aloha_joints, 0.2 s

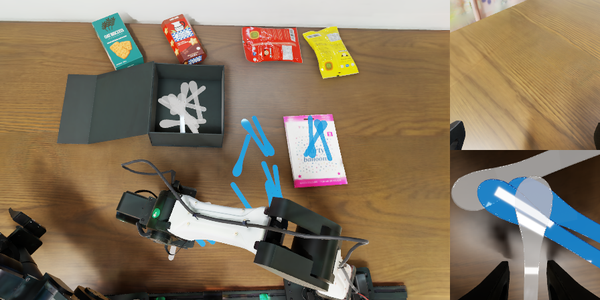R joints 66 117 77 -49 0 84, 155 85 23, 0 1 -100, -30 -95 -1, 28. L joints 49 29 11 -11 8 3, 181 430 141, 67 59 -46, 66 -75 1, 90. Camera 31 45 924, 33 -10 -94, -11 -99 7
[0.863, 0.505, 0.201, -0.185, 0.148, 0.052, 1.00, 1.151, 2.047, 1.339, -0.854, -0.003, 1.465, 0.31]

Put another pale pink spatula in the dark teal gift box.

[0.863, 0.505, 0.201, -0.185, 0.148, 0.052, 1.00, 1.141, 2.086, 1.327, -0.839, -0.001, 1.454, 0.31]
